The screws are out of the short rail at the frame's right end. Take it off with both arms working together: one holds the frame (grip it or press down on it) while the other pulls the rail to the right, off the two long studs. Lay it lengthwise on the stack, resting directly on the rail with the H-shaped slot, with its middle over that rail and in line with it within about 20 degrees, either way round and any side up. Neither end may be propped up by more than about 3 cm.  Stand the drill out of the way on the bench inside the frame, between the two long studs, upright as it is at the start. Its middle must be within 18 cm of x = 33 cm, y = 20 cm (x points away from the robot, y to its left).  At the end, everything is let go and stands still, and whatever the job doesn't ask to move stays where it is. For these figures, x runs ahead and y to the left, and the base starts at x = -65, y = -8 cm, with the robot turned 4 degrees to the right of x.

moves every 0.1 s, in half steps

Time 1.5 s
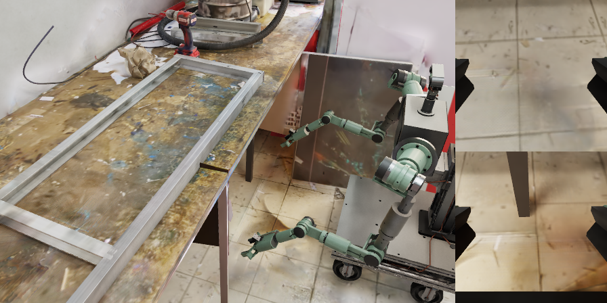C536 R585880789432568528539501592077e715834740 L517892582432567530541499591077e645836523 E500504

R500486500e500486500 L500486500e500486500 B500500499
R502474495e503474497 L507472506e503472501
R501468493e503466497 L507466506e504464500
R502468495e502466499 L503466503e503464501
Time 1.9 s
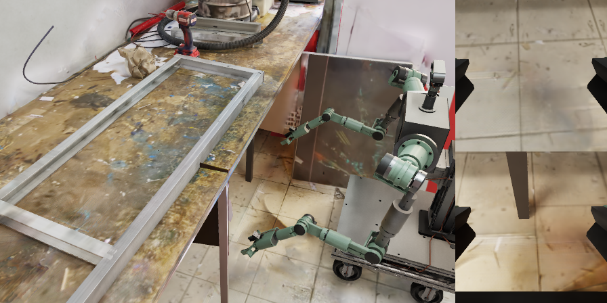C536 R585875789432568528539500592077e715829740 L517887582432567530541500591077e645831523 E500504

R502466495e502466499 L501464504e501464502
R502466495e501464497 L503464503e503464501
R501466497e501464497 L504464505e503464501
R501466497e501464497 L504464505e503464501
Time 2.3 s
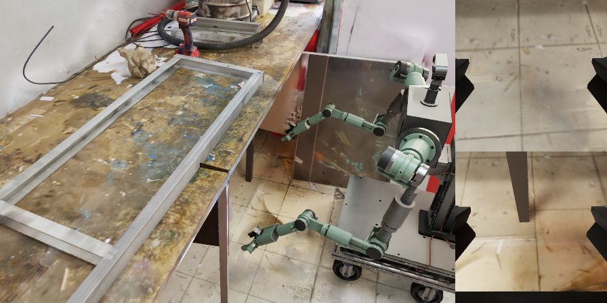C536 R585868789432568528539500592077e715822740 L517880582432567530541500591077e645824523 E500504

R502466495e501466497 L504464505e503464501
R502466495e502466499 L503464503e503464501
R501466497e502466499 L503464503e503464501
R501466497e501464497 L501464504e500464500
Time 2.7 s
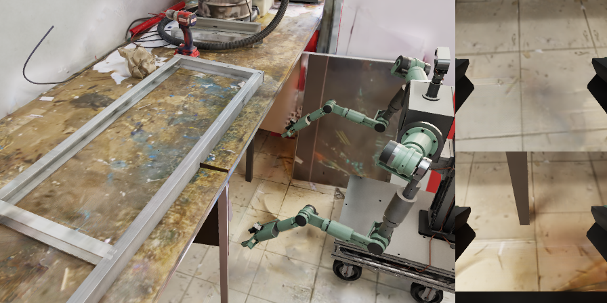C536 R585861789432568528539500592077e715815740 L517873582432567530541500591077e645817523 E500504

R502466495e501464497 L503464503e500464500
R502466495e502466499 L503464501e503464501
R502466495e502466499 L501464502e501464502
R500466496e501464497 L501464504e500464500
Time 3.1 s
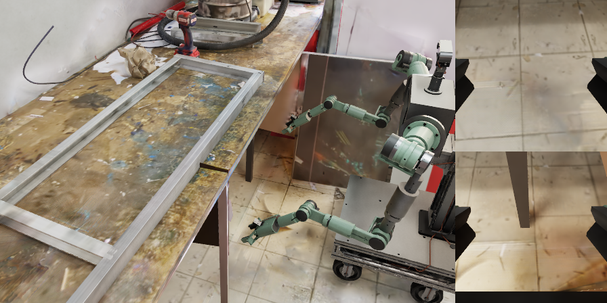C536 R585854789432568528539500592077e715808740 L517866582432567530541500591077e645810523 E500504

R500466496e501464497 L503464503e502464499
R502466495e502466499 L503464501e503464501
R503466497e502466499 L501464502e501464502
R501466497e501464497 L501464504e500464500
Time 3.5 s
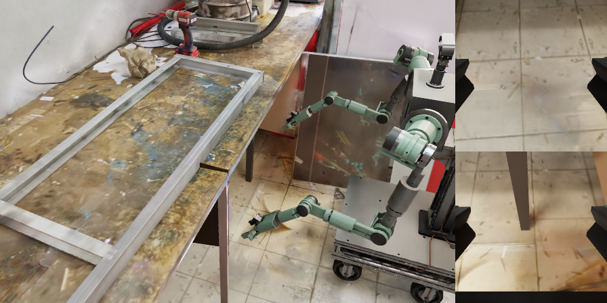C536 R585847789432568528539500592077e715801740 L517859582432567530541500591077e645803523 E500504

R500466496e501464497 L503464503e502464499
R502466495e501466497 L503464503e503464501
R503466497e503466497 L501464502e501464502
R501466497e502464499 L501464504e501464502
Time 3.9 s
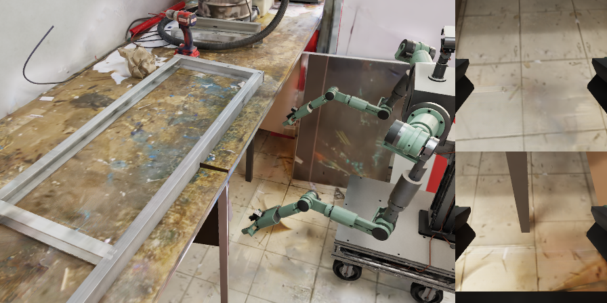C536 R585840789432568528539500592077e715794740 L517852582432567530541500591077e645796523 E500504

R500466496e502464499 L503464503e502464499
R502466495e501466497 L503464501e502464499
R502466495e501466497 L501466502e501464502
R500466496e502464499 L501466504e501464502
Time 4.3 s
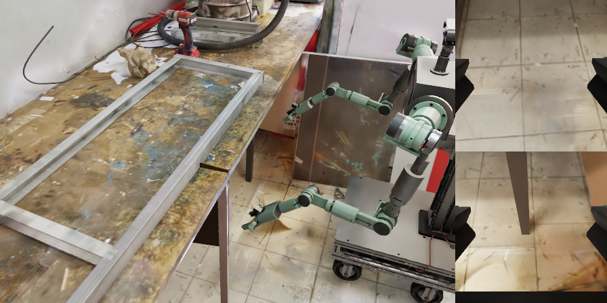C536 R585833789432568528539500592077e715788740 L517846582432567530541500591077e645790523 E500504

R501466497e502464499 L503464503e502464499
R502466495e501466497 L503462501e502464499
R502466495e501466497 L503464501e503466501
R502468495e502466499 L503466503e501464502
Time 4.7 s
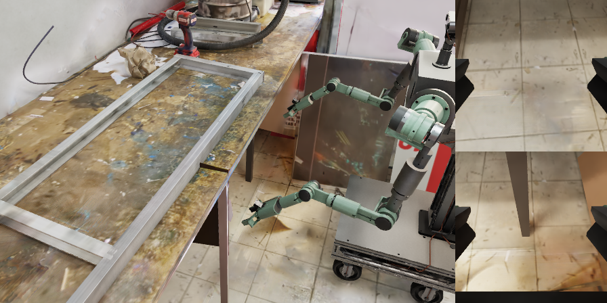C536 R585826789432568528539500592077e715780740 L517838582432567530541500591077e645782523 E500504

R500468496e502464499 L501464504e500464500
R501466497e501464497 L501464502e500464500
R501464497e501464497 L503464501e503464501
R502466495e502464499 L503464503e503464501
